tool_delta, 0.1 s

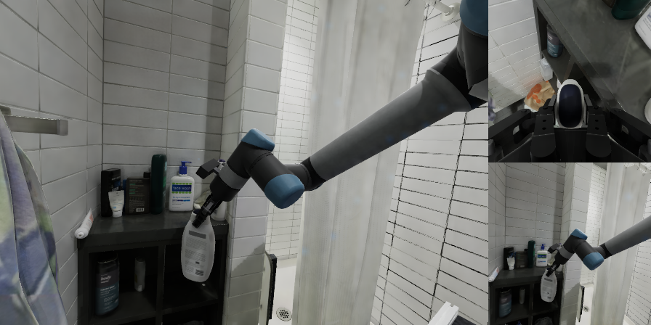R -109 222 549, -51 82 25, 21 -16 97, 30. Camera 576, 1 9 100, 100 -8 0

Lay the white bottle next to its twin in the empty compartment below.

R483496525501503487470
